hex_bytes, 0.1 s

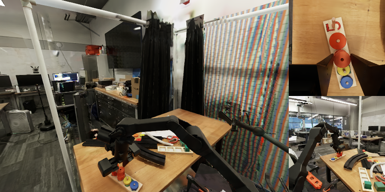R -126 459 454, -18 96 20, 75 0 67, 34. Camera 524, -1 24 97, 100 2 0

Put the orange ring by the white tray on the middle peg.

80180080680180880CA6B
